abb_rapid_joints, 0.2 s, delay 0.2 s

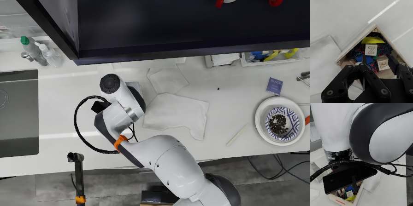R joints 18 28 18 -97 -12 123 72, 554 364 87, -1 -3 -100, 52 85 -3, 50. Camera 346 223 1296, 18 1 -98, 4 -100 0
MoveAbsJ [17.8,27.9,18.3,-97.4,-11.6,122.9,71.7], vmax, fine, tool0;
g_MoveTo 49.8;

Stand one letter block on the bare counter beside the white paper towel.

MoveAbsJ [17.6,25.7,18.0,-101.0,-9.8,125.8,71.9], vmax, fine, tool0;
g_MoveTo 49.7;
